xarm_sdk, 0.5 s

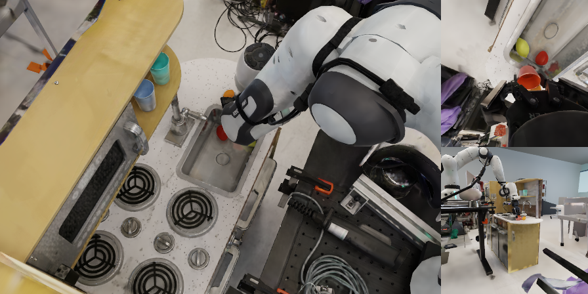R 567 -297 34, 14 -17 -98, 78 63 0, 58. Camera 346 291 1045, 20 -40 -89, -89 -45 0
arm.set_servo_cartesian([566.5, -296.6, 33.9, 179.8, 12.7, 129.1])
arm.set_gripper_position(560)

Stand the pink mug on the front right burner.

arm.set_servo_cartesian([571.0, -237.5, 72.4, 179.9, 12.3, 129.8])
arm.set_gripper_position(166)
